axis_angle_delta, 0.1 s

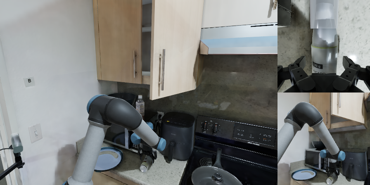R 581 -74 34, -1 0 -100, -8 -100 0, 80. Camera -410 -302 806, 93 28 -23, 28 -96 0

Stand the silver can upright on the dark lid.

position: 0.0 0.0 0.0; rotation: -0.49 -0.65 -0.58 0.1; gripper: 7.6
